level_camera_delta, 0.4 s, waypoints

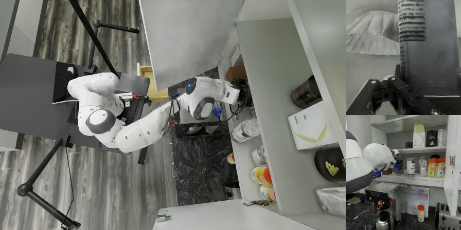R 376 781 354, 90 44 8, -10 0 100, 72. Camera 1421, 0 95 31, 100 0 0

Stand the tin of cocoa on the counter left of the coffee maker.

R331483484500502500460
